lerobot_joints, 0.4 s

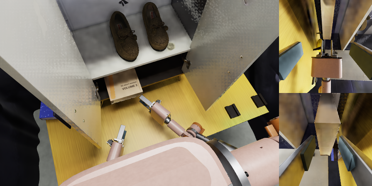R joints 92 -69 -130 -78 35 -23 74, 413 -151 151, 88 47 -1, 0 -3 -100, 38. L joints -62 -86 152 -95 -53 -32 -18, 295 -10 152, 83 -56 -4, 4 -2 100, 75. Camera 55 -8 1108, 38 -14 -91, -33 -94 0
{"right_j1.pos": 92.0, "right_j2.pos": -69.0, "right_j3.pos": -130.5, "right_j4.pos": -78.2, "right_j5.pos": 34.9, "right_j6.pos": -23.2, "right_j7.pos": 74.0, "right_grip.pos": 49, "left_j1.pos": -62.0, "left_j2.pos": -85.9, "left_j3.pos": 152.2, "left_j4.pos": -94.9, "left_j5.pos": -52.9, "left_j6.pos": -31.5, "left_j7.pos": -17.9, "left_grip.pos": 96}

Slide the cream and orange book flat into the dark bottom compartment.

{"right_j1.pos": 88.7, "right_j2.pos": -75.3, "right_j3.pos": -126.6, "right_j4.pos": -77.8, "right_j5.pos": 35.0, "right_j6.pos": -21.7, "right_j7.pos": 68.7, "right_grip.pos": 10, "left_j1.pos": -52.6, "left_j2.pos": -74.1, "left_j3.pos": 152.6, "left_j4.pos": -98.2, "left_j5.pos": -41.2, "left_j6.pos": -42.4, "left_j7.pos": -28.0, "left_grip.pos": 95}
